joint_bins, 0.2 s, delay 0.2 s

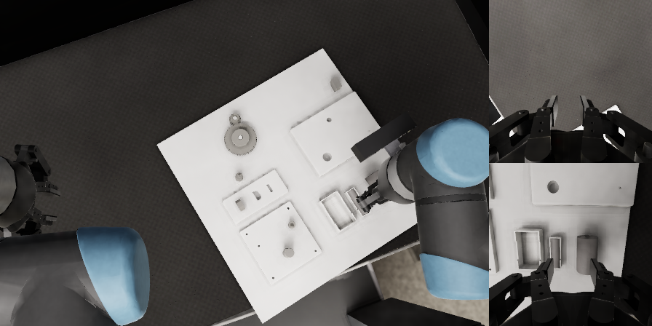R joints -197 -99 141 -132 -90 -30, 346 -213 79, 0 0 -100, 24 -97 0, 45. L joints -193 -93 111 -108 -90 -81, 469 280 224, 0 0 -100, 93 -37 0, 28. Camera 317 44 833, 19 -7 -98, -32 -95 0

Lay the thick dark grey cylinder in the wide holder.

125 130 129 125 128 125 137 128 128 128 128 128 128 83
